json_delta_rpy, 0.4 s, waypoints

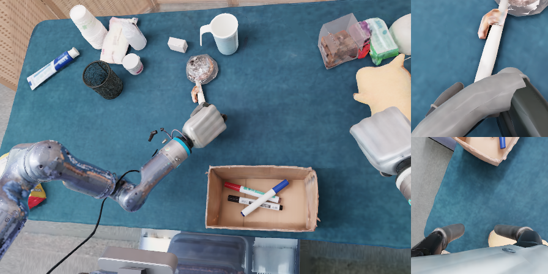R 321 -379 233, -11 -2 -99, 85 51 -11, 42, tips -14 94 120, -31 130 144, -34 76 91, -46 75 79, -60 76 58. L 441 -2 36, 38 25 -89, 55 -84 0, 40, tips 3 93 119, 20 133 140, 25 79 87, 42 76 78, 55 79 64. Camera 161 -191 859, 27 21 -94, 11 -98 -18

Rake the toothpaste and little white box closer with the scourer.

{"right": {"position": {"x": 7.5, "y": -13.6, "z": 2.4}, "rotation": {"roll": -1.0, "pitch": -0.9, "yaw": -1.9}, "grip": 0.47, "thumb": {"thumb_x": 0.0, "thumb_y": 0.1, "thumb_z": -0.1}, "index": {"index_x": 0.0, "index_y": -0.2, "index_z": 0.0}, "little": {"little_x": 0.0, "little_y": 0.0, "little_z": 0.1}}, "left": {"position": {"x": -0.3, "y": -0.3, "z": -0.3}, "rotation": {"roll": 0.1, "pitch": 0.0, "yaw": 0.0}, "grip": 0.43, "thumb": {"thumb_x": -0.1, "thumb_y": 0.2, "thumb_z": -0.2}, "index": {"index_x": 0.0, "index_y": -0.5, "index_z": 0.0}}}
